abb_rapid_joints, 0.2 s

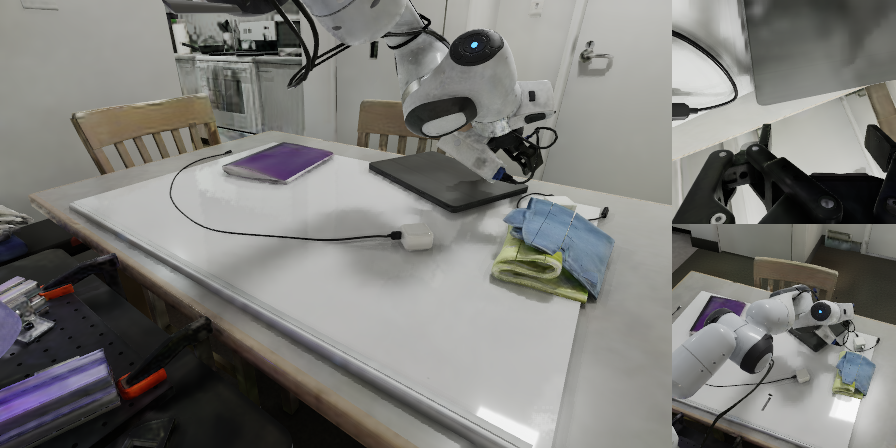R joints -22 75 11 -56 40 176 -36, 870 -287 66, 73 -9 -67, 34 90 26, 82. Camera 43 -451 312, 70 55 -46, 61 -79 -1
MoveAbsJ [-21.8,74.7,10.5,-56.1,39.8,176.3,-36.5], vmax, fine, tool0;
g_MoveTo 82.5;

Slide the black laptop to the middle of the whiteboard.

MoveAbsJ [-21.9,76.0,10.8,-53.8,39.6,176.2,-36.2], vmax, fine, tool0;
g_MoveTo 83.1;
